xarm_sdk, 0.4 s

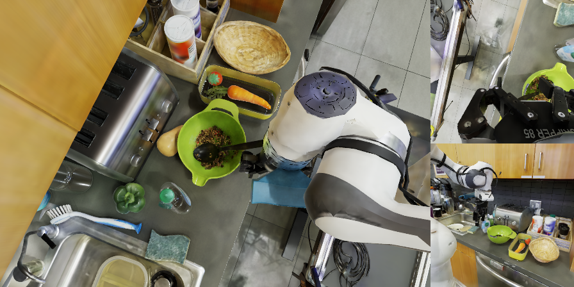R 332 88 204, -3 17 -98, 97 26 2, 73. Camera 416 204 871, 8 -21 -97, -93 -36 0
arm.set_servo_cartesian([332.4, 88.0, 203.6, 178.9, -10.0, 105.0])
arm.set_gripper_position(712)

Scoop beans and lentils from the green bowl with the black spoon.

arm.set_servo_cartesian([334.0, 66.6, 199.3, 176.1, -14.3, 82.6])
arm.set_gripper_position(706)
